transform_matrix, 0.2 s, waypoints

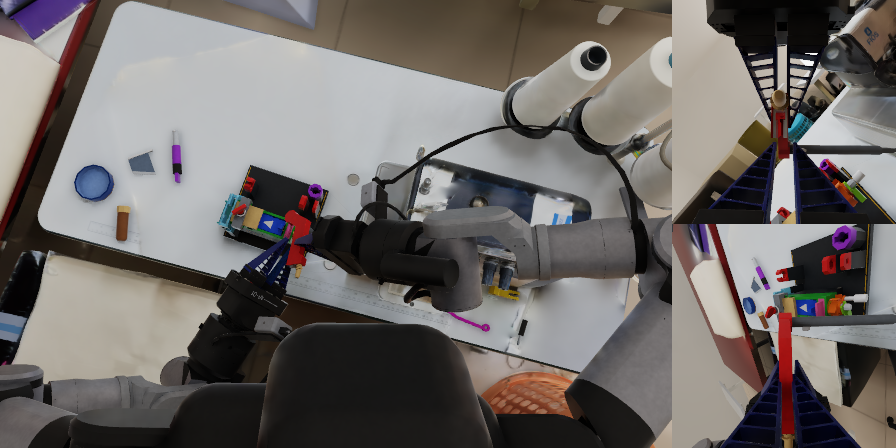R 284 53 234, 23 70 -68, -35 -58 -73, 12. L 282 77 212, 81 -58 7, -35 -58 -74, 19. Camera 145 -1 1159, 18 0 -98, 0 -100 0
right matrix: 0.905 -0.355 0.234 0.284 -0.410 -0.585 0.700 0.053 -0.111 -0.729 -0.675 0.234; gripper: 0.012
left matrix: -0.468 -0.352 0.811 0.282 -0.572 -0.579 -0.581 0.077 0.674 -0.736 0.070 0.212; gripper: 0.019

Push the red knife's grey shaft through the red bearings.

right matrix: 0.905 -0.351 0.240 0.290 -0.412 -0.585 0.698 0.053 -0.104 -0.731 -0.674 0.228; gripper: 0.000
left matrix: -0.467 -0.352 0.811 0.283 -0.572 -0.580 -0.581 0.077 0.675 -0.735 0.069 0.212; gripper: 0.020
